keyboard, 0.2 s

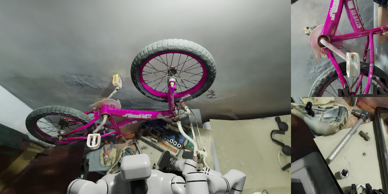R 93 1320 179, -36 91 19, 46 0 89, 23. L -336 1085 163, -7 26 96, 2 97 -26, 50. Camera 1398, -1 89 45, 100 1 0

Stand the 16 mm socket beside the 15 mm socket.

R> f19 s3 x23 L> x1
